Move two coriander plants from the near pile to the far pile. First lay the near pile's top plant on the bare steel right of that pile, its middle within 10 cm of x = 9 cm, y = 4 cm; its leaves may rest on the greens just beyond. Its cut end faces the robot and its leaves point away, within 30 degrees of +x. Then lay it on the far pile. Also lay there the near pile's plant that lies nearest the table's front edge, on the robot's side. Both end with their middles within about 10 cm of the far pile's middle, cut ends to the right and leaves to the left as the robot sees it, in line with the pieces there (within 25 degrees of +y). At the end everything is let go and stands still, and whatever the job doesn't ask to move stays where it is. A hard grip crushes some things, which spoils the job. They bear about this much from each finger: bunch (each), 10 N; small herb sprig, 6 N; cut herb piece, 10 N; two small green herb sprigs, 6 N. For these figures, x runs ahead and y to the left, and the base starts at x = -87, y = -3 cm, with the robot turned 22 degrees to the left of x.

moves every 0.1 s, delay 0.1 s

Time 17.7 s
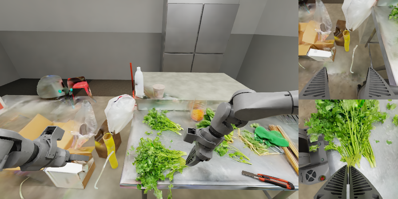C531 R545642340474596506525501597004e622530285 L410631336499588548600500502119e378555221 E500530

R500466505
R500480504
R499491504
R499496502
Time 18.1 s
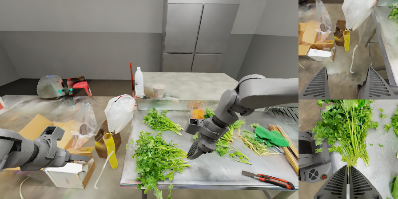C531 R545632341474596507525500597004e623526284 L410631336499588548600500502119e378555221 E500530

R499497501
R500497502
R499497502
R500498501
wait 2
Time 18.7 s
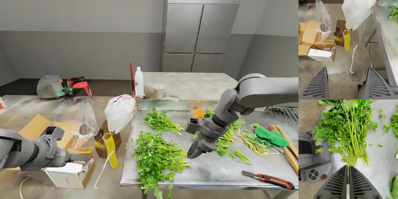C531 R545632341474596507525500597004e623526284 L410631336499588548600500502119e378555221 E500530

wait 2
R503501499500505500500
R505502497500509500500
R509503494500513499500
R512505492499516499500
R514506491499518500500
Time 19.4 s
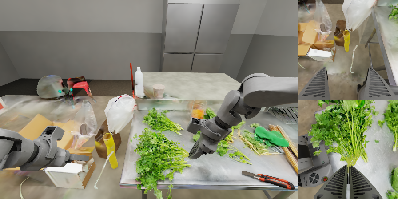C531 R547632340475596511539499592004e624528281 L410631336499588548600500502119e378555221 E500530

R513506491500518500500
R513506491500518500500e506501485
R513506492499518500500e505499485
R511500499501518500500
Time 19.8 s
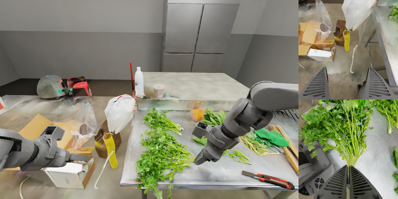C531 R553634335480597515561500579004e626530275 L410631336499588548600500502119e378555221 E500530

R512501498501518500500
R512504493500518500500
R512505493500519500500
R511505493501519500500
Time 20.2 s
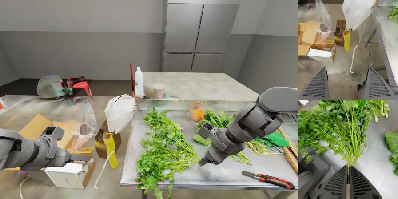C531 R558635334485597521579499561004e628532269 L410631336499588548600500502119e378555221 E500530

R511504493501519501500
R511504493500518501500
R511504493500519501500e501498483
R511501497501519500500
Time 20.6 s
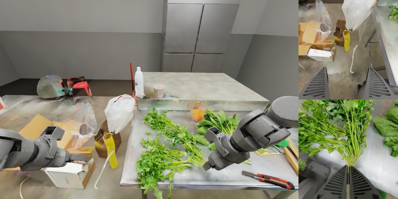C531 R563638328491597522592500539004e629536261 L410631336499588548600500502119e378555221 E500530

R512492508504520500500
R512494508504519500500
R511494510504518500500
R506495508503511500500
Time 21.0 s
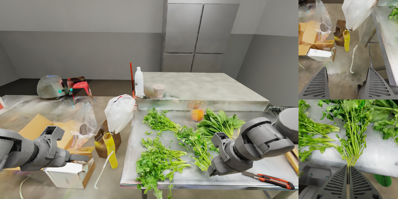C531 R567640325497597524599499516004e630533255 L410631336499588548600500502119e378555221 E500530

R503506499501507500500
R503513496500506501500
R504518494499507501500
R504519494499507500500
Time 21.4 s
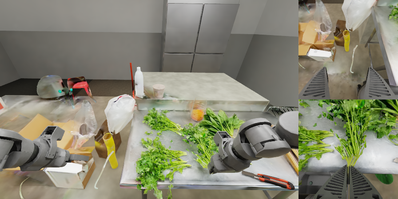C531 R569641328500596527600499502004e630534255 L410631336499588548600500502119e378555221 E500530

R505519494499507500500
R503514495499505500500e501486512
R501512497499504500500e501481517
R502512498
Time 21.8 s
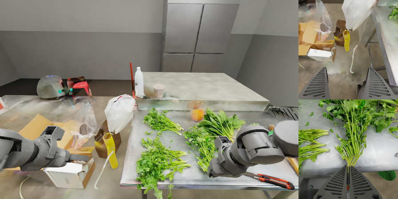C531 R570646327502596527600500494004e630532257 L410631336499588548600500502119e378555221 E500530

R501514496499502499500
R501513496e499489514
R502512496499502500500e499488514
R502511496
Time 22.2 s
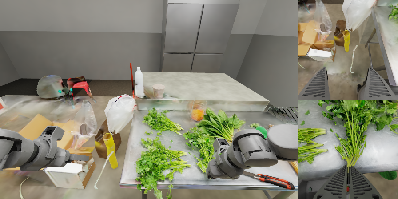C531 R570650327503596526600499492004e630528263 L410631336499588548600500502119e378555221 E500530

R503510496500502500500
R503507497500502500540
R502503499500501500540e499496505
R502503498499500500525e499495506
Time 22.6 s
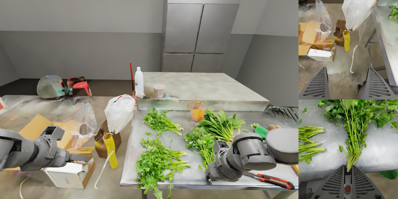C531 R570652327503596526600500490029e629527265 L410631336499588548600500502119e378555221 E500530

R502502499499500499506
R502501500
R502501499
hold
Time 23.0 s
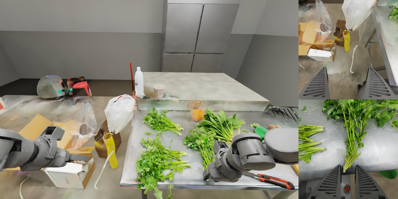C531 R570653326503597526600499490043e629525266 L410631336499588548600500502119e378555221 E500530

hold
R501495499
R501489500
R499484500
R498483501
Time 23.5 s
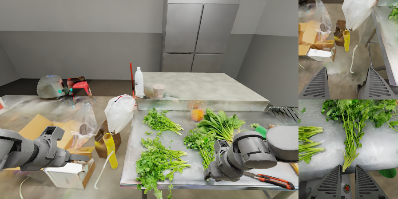C531 R571650326504597526599499490043e629525265 L410631336499588548600500502119e378555221 E500530

R498490500e502513483
R498496499e501510489
R498498501
R499498502
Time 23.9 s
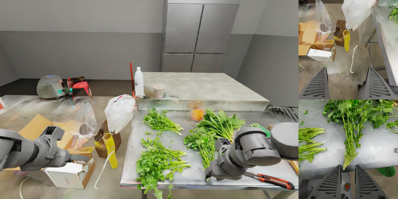C531 R571647326504597525599499489043e630528260 L410631336499588548600500502119e378555221 E500530

R499498502
R499498502
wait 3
R496504502
R493509504501500501500
